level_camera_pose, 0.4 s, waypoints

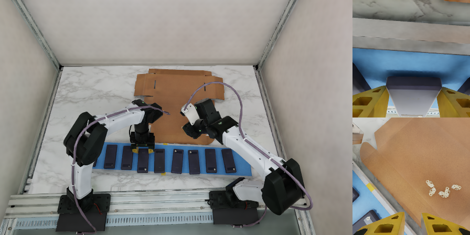R 79 829 437, -42 80 42, 70 0 71, 15. L -112 930 360, -1 95 -32, 100 2 1, 45. Camera 977, 3 87 50, 100 -4 0
R520707359458580542570500571015 L472733340499595468600502501045

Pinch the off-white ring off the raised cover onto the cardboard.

R506707357458580542571500571014 L472720352506596473595502530000
